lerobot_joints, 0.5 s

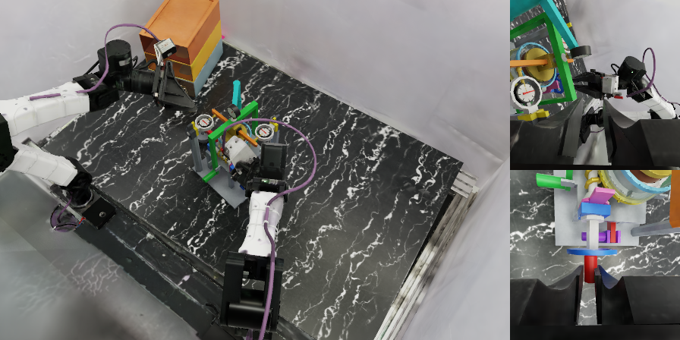R joints 30 79 54 -24 -26 -48, 282 -87 141, 29 67 -69, 96 -15 25, 15. L joints -8 65 46 10 48 -61, 294 111 298, 54 -84 -11, -27 -29 92, 26. Camera -167 -423 1105, 42 31 -85, 60 -80 1
{"right_j1.pos": 30.0, "right_j2.pos": 79.0, "right_j3.pos": 53.7, "right_j4.pos": -24.4, "right_j5.pos": -26.5, "right_j6.pos": -47.6, "right_grip.pos": 17, "left_j1.pos": -8.3, "left_j2.pos": 65.4, "left_j3.pos": 46.2, "left_j4.pos": 9.6, "left_j5.pos": 48.1, "left_j6.pos": -60.8, "left_grip.pos": 29}

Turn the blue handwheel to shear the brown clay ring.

{"right_j1.pos": 27.3, "right_j2.pos": 83.0, "right_j3.pos": 56.8, "right_j4.pos": -24.1, "right_j5.pos": -28.3, "right_j6.pos": -49.9, "right_grip.pos": 9, "left_j1.pos": -8.3, "left_j2.pos": 65.4, "left_j3.pos": 46.2, "left_j4.pos": 9.6, "left_j5.pos": 48.1, "left_j6.pos": -60.8, "left_grip.pos": 29}
